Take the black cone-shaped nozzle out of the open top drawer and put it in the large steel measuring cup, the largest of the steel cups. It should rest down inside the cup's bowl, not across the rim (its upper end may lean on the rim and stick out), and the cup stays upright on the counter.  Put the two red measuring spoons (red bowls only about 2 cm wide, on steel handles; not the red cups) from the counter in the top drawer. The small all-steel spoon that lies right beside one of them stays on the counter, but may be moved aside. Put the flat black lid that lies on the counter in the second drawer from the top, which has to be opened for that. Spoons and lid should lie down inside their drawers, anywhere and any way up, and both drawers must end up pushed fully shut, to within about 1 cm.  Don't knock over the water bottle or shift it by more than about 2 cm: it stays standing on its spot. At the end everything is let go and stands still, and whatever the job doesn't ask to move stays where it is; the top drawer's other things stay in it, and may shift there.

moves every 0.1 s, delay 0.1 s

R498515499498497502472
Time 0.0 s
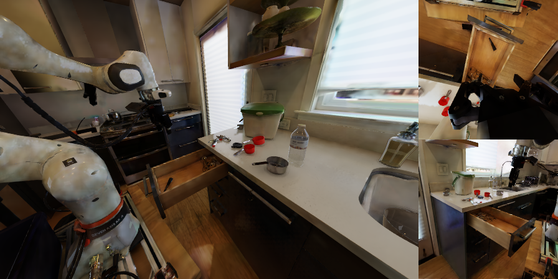C524 R438552395505599511422497562088e373475285

R496530497497493504472
R492554496494487508475
R490572497493482511485
R488585497493479513494
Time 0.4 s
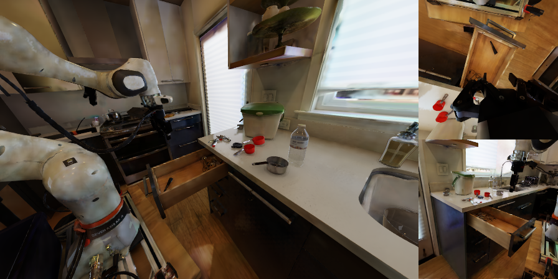C524 R437561392502600506418498557063e375473287

R487592498492478515500
R486593498492477515500
R486593499491477516500
R488583501492480514500
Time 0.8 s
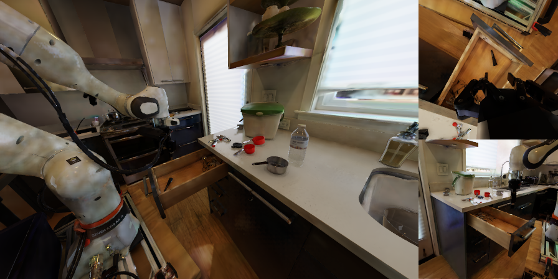C524 R433586389489599496408492539060e387465300

R491574502493483513500
R494556504495487510500
R497540507497490507500
R499527510499493505500
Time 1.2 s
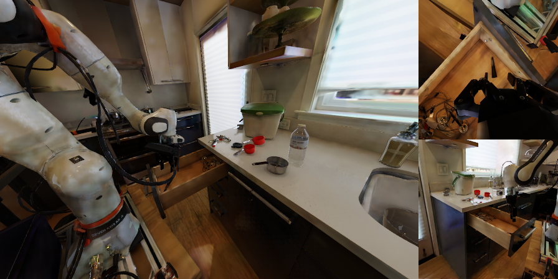C524 R430607386480597485404484524060e401462320

R500519511500495504500
R501511511501496503500
R501506510501498502500
R502502510
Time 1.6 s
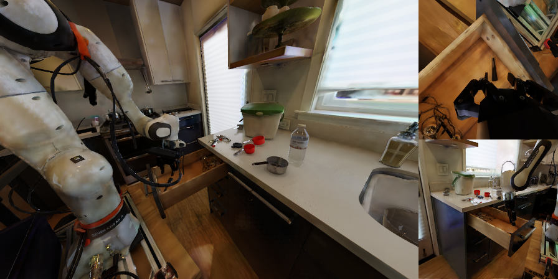C524 R429613386478596481404481520060e406462328

R502501509
R502500509
R501500508
R501500507
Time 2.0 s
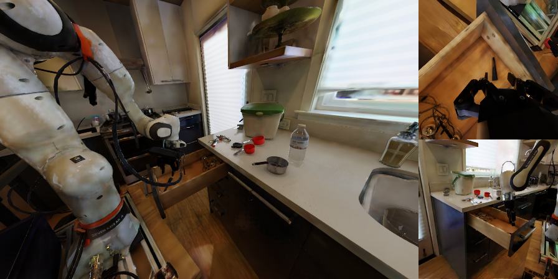C524 R430613387477596482404481519060e406462329

R501501505
R500501503
hold
hold
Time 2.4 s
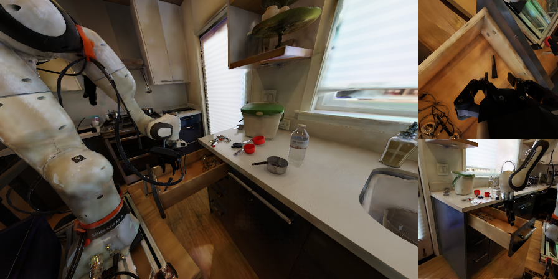C524 R430613389477596483404480519060e407463330

hold
hold
hold
R496512499499496490486
R491524499498492480486
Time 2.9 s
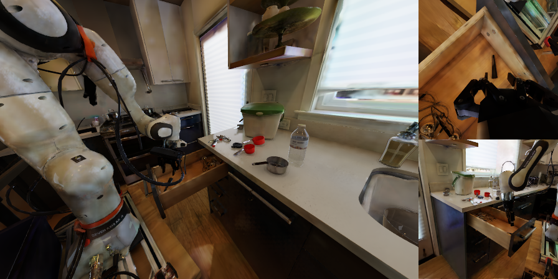C524 R430614389477596483404480519059e407463331

R488533496497492480489
R483538493497495484500
R488533491498498491500
R495528491498500495500
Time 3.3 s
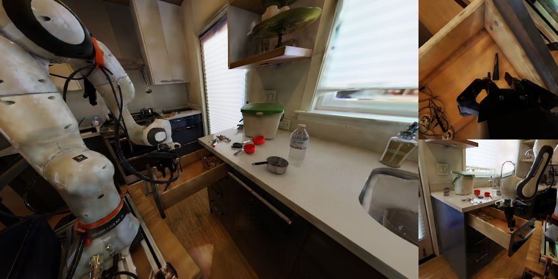C524 R427622390495598481401497511046e407464336

R499521492499501497500
R500516493
R501512494
R501510494
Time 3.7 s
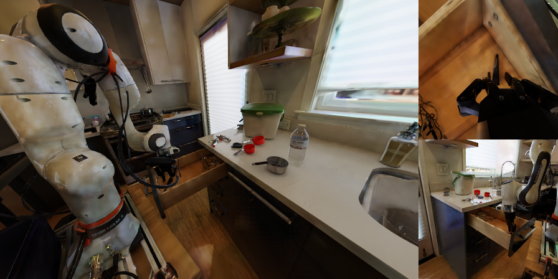C524 R426628388497598480401499510046e410466343

R502508494
R502508494
R503505494
R503503495
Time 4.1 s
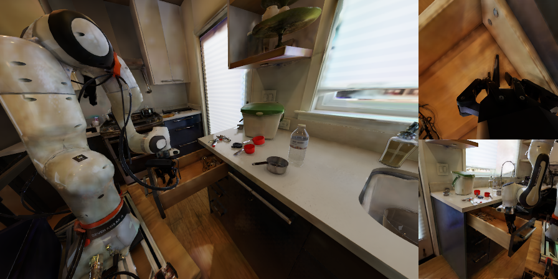C524 R426631388497598480401499510046e412467345

R503501495
R503500496
R502500496
R502500496
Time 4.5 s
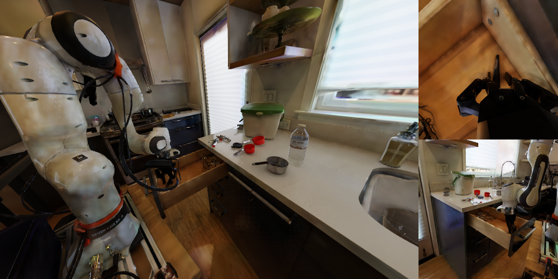C524 R426631388497598480401499510046e412467346

R502500496
R500500497
R499500497
R498500498
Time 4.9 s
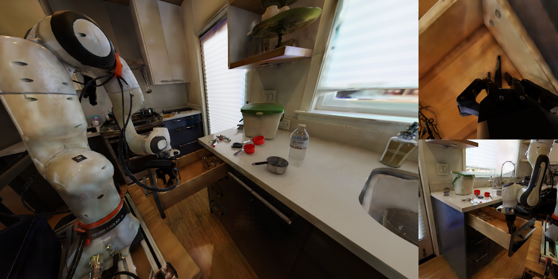C524 R427631387498598479401500511046e412467346

R498500499
hold
hold
hold
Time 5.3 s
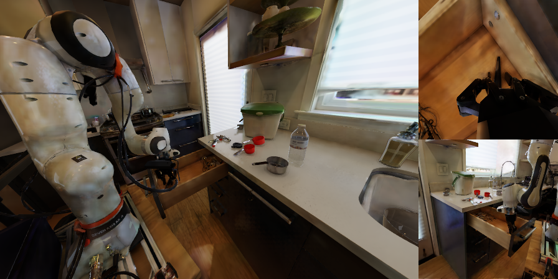C524 R426632387498598479401500511046e412467346

hold
hold
R500499500500500500460
R500499500500500500460
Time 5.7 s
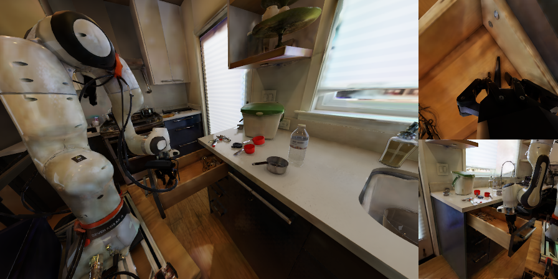C524 R426632387498598479401500511044e412467346

R500499500500500500460
R500499500500500500467
R500499500500500500477
R500499500500500500481
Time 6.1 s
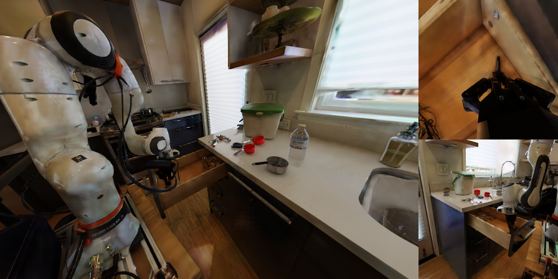C524 R426632387498598479401500511020e412467346

R503484500500500500481
R507470499500500500481
R522452495497497500490
R534438490494493500490
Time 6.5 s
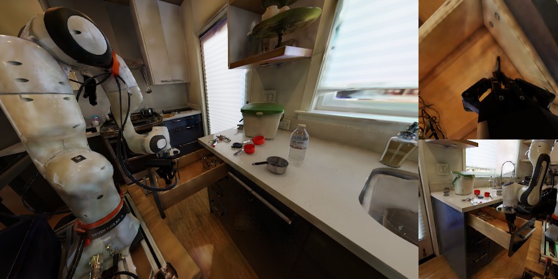C524 R428629387499598480401501512020e411466342

R551433486492490499490
R563434485492488499490
R573439483490487499490
R577445482489486499490
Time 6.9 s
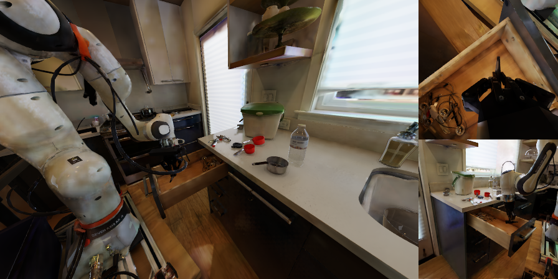C524 R442611384503596474400505504020e405462328

R580451482487484500490
R580455483486483500490
R582460483485483500490
R584463484485484500490
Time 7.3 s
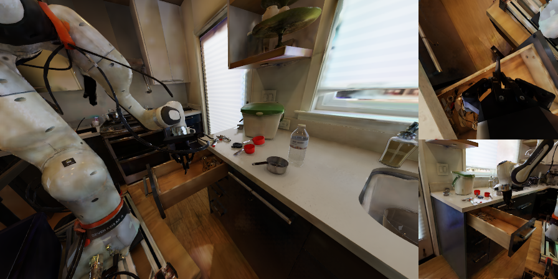C524 R465596378512593465401509489019e404462323

R586468485485485501490
R587472485485485501490
R589476485485486501490
R590478485486486502490
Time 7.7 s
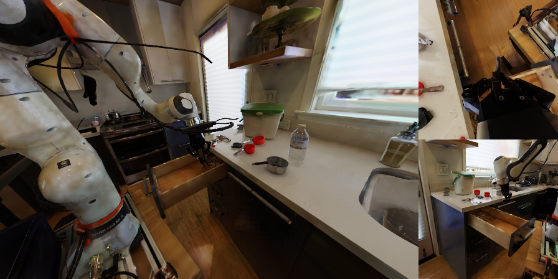C524 R489585373521588457404511474019e408462326

R591480485486487502490
R593481484486488502490
R594482484486488501490
R594483485487489501490
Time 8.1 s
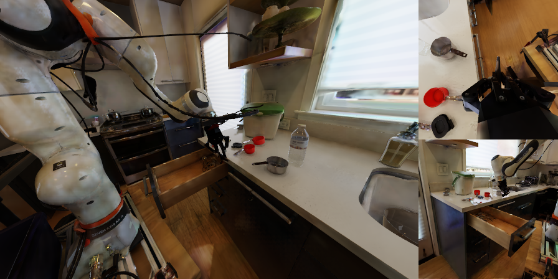C524 R515578367529583452408510461019e417464331

R595485485487489501490
R596486486488489501490
R597488486487488501490
R598489487487487501490
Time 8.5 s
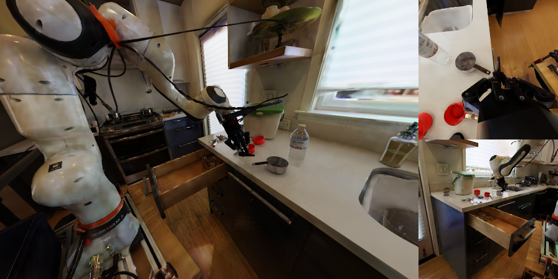C524 R540572362536577447413507452019e427468337

R589492490489488501490
R580494493490489500490
R563497496492491500490
R549498499493493501490
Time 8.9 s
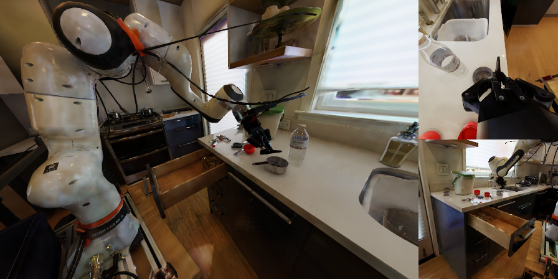C524 R562568357542571444418504443019e437474341

R537499500494494501490
R531499501495495501490
R524500501496496501490
R519501501497496501490
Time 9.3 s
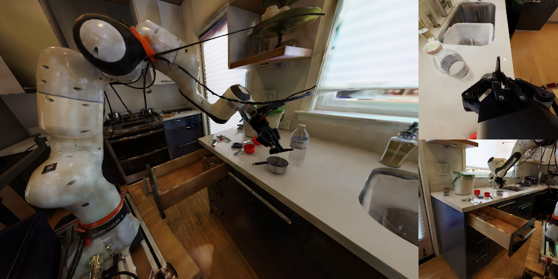C524 R570567356545569443420502440019e442477344

R515502501497497501490
R512502501497497502490
R511502501497497502490
R511502501498497502490
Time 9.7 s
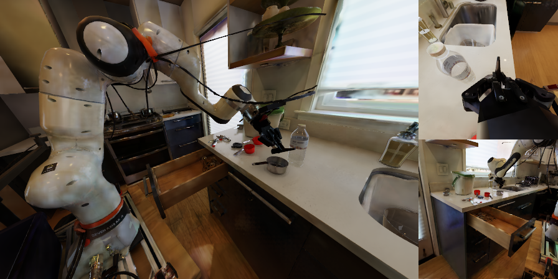C524 R572567356545569443421502439019e443478344

R509503501
R507503502
R503502502
R500501502
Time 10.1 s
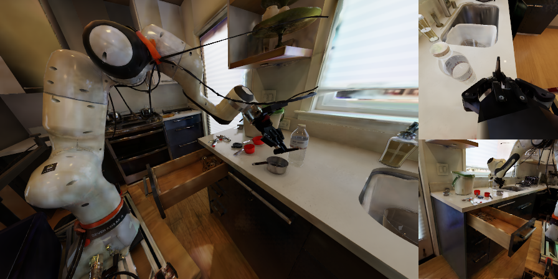C524 R575567356546568443422500437019e444479345

R498500502
R497499501
R497500501
R497500500
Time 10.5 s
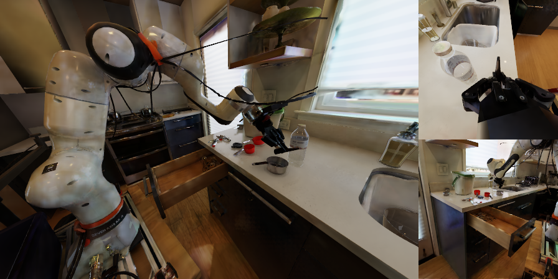C524 R575568357546568443422500437019e445480345

R497500499
R498500499
R498499499
R498499500
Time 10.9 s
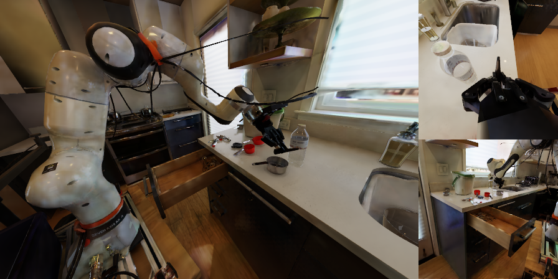C524 R575568357546568443422500437019e445480345

R498499500
R498499500
R498499500
R498499500
R498500500
R498500499
R498501499
R498501499
R497512500
R496524502
R496533503
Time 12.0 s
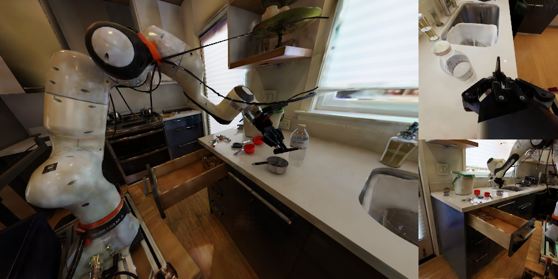C524 R574568357545569443422500437019e445480346

R498540505
R500537505
R502532504500501497490
R504524503499501496490
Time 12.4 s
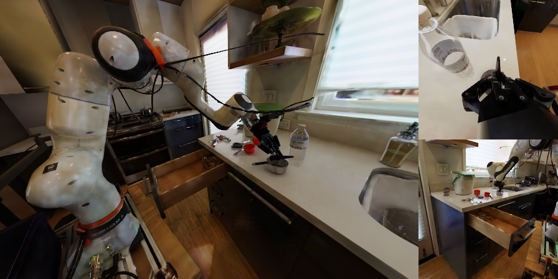C524 R572578358544570444422498437019e446481347

R505518502499501496490
R506513502499501496490
R506511501499501496490
R507510501499500496490
